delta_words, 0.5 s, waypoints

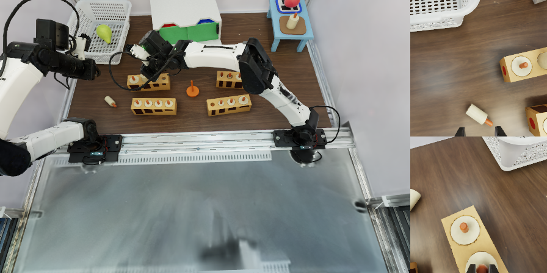R -250 645 559, -69 66 28, 38 0 93, 9. L -403 575 496, 7 85 52, 99 0 -14, 23. Camera 746, 0 92 39, 100 0 0

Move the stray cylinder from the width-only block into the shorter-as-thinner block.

R left 1 down 13 away 1 tipaway 0 close 9 L right 0 open 1
